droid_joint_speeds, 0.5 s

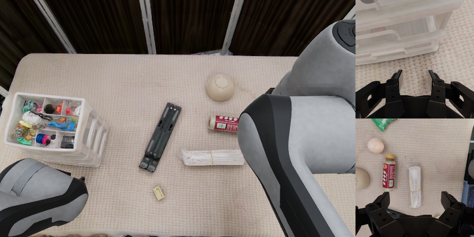R joints 0 -40 0 -153 0 113 46, 333 -250 307, 0 0 -100, -100 2 0, 85. L joints 1 -8 9 -172 -144 168 126, 262 312 49, 44 -6 -89, -28 -96 -7, 42. Camera 156 -45 839, 37 1 -93, -1 -100 -1

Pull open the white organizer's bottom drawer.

[0.00, 0.00, 0.00, 0.00, 0.00, 0.00, 0.00, 0.00, 0.12, 0.06, 0.17, 0.00, 0.11, -0.24, -0.04, 0.51]
